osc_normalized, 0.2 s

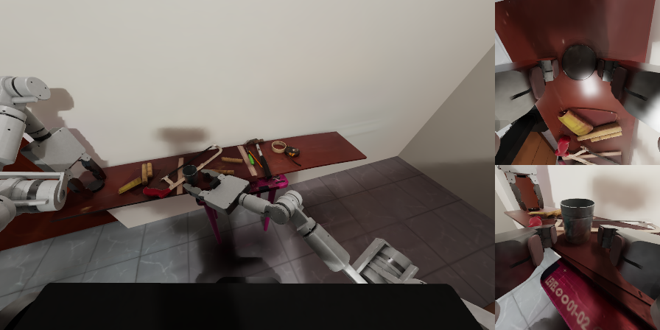R 560 251 39, 55 79 -27, 81 -58 -3, 97. L 546 746 13, 0 0 -100, 100 2 0, 93. Base. Camera 59 0 633, 71 0 -70, 0 -100 0

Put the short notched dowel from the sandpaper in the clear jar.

[-0.011, -0.010, 0.019, 0.000, -0.009, 0.002, -0.92, 0.000, -0.001, 0.005, 0.000, 0.000, 0.000, -0.83, 0.000, 0.000, 0.000]
